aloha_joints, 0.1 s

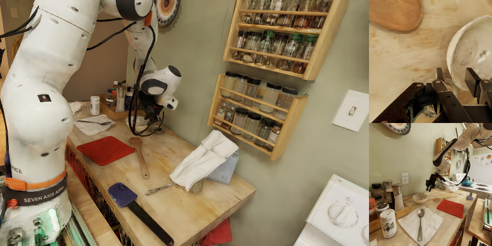R joints -1 18 24 -128 40 152 -9, 525 279 95, 3 47 -88, 8 88 47, 35. Camera -83 -518 522, 69 62 -37, 71 -68 19
[-0.016, 0.307, 0.422, -2.226, 0.700, 2.661, -0.165, 0.40]

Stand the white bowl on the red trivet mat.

[-0.015, 0.310, 0.424, -2.225, 0.701, 2.660, -0.167, 0.41]
